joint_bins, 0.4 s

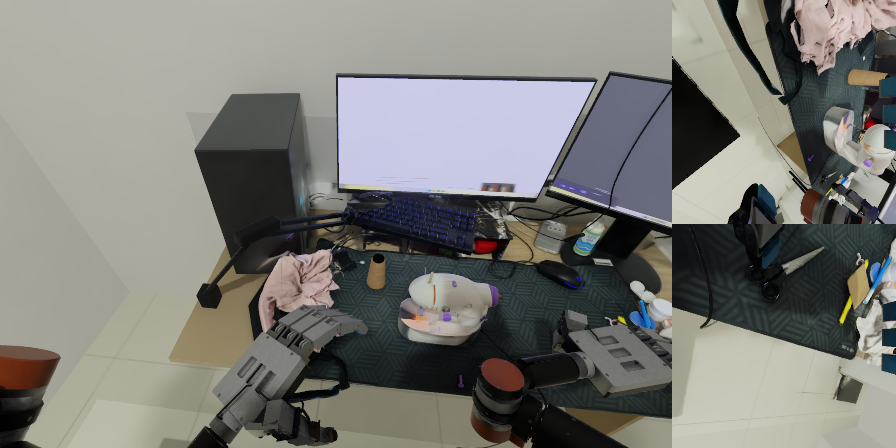R joints 117 -100 40 51 -65 -126 -80, 424 -519 78, -3 -10 -99, 41 90 -11, 141, tips -101 -34 150, -164 -200 127, -135 -219 125, -105 -237 123. L joints -121 -86 13 105 70 -70 72, 344 23 155, 0 -42 -91, 99 -10 5, 145, tips -105 36 147, -158 206 126, -127 222 126, -95 235 127. Torso joints 525. Base. Camera 128 1 743, 75 1 -66, 0 -100 -1

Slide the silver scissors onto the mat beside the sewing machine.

128 128 128 128 128 128 128 254 128 128 128 128 128 128 128 128 128 128 128 128 128 128 128 128 128 128 128 254 128 128 128 128 128 128 128 128 128 128 128 128 128 141 138 129
